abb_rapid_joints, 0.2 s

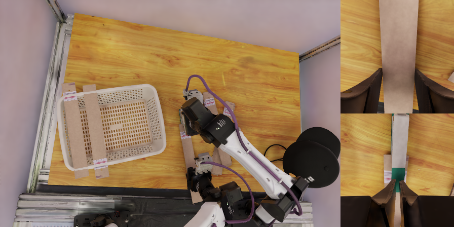R joints 39 125 106 -57 6 27, 351 -26 72, 25 5 -97, 21 -98 0, 4. L joints -75 118 81 -50 -31 -81, 159 -51 21, 51 9 -86, 15 -99 -2, 43. Camera 302 198 827, 13 -19 -97, -2 -98 19
T_ROB_R: MoveAbsJ [39.2,124.9,105.8,-57.3,6.5,26.8], vmax, fine, tool0;
T_ROB_R: g_MoveTo 4.1;
T_ROB_L: MoveAbsJ [-74.5,118.4,81.1,-49.6,-31.4,-81.4], vmax, fine, tool0;
T_ROB_L: g_MoveTo 43.0;

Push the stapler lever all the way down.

T_ROB_R: MoveAbsJ [39.4,124.8,101.8,-53.3,6.7,27.2], vmax, fine, tool0;
T_ROB_R: g_MoveTo 4.3;
T_ROB_L: g_MoveTo 0.1;
